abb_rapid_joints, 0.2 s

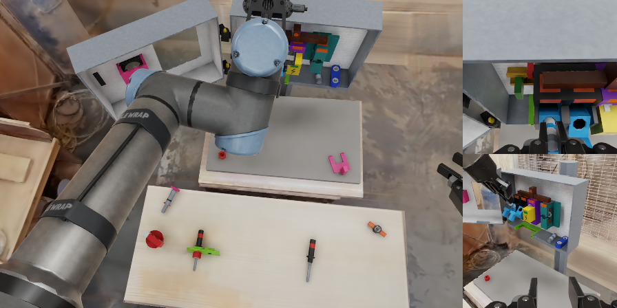R joints -80 -74 -146 13 113 -11, 448 -280 1215, 74 53 -41, 58 -82 0, 34. L joints -103 -111 -91 -33 94 -6, 709 51 1161, 57 -6 -82, -10 -99 0, 13. Camera 247 80 1769, 35 5 -94, 5 -100 -3
T_ROB_R: MoveAbsJ [-80.0,-73.7,-145.6,12.6,112.9,-11.4], vmax, fine, tool0;
T_ROB_R: g_MoveTo 34.3;
T_ROB_L: MoveAbsJ [-103.1,-111.4,-90.8,-33.0,94.2,-6.0], vmax, fine, tool0;
T_ROB_L: g_MoveTo 12.9;

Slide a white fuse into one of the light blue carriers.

T_ROB_R: g_MoveTo 34.0;
T_ROB_L: MoveAbsJ [-103.0,-112.0,-90.7,-32.5,94.2,-5.9], vmax, fine, tool0;
T_ROB_L: g_MoveTo 0.0;
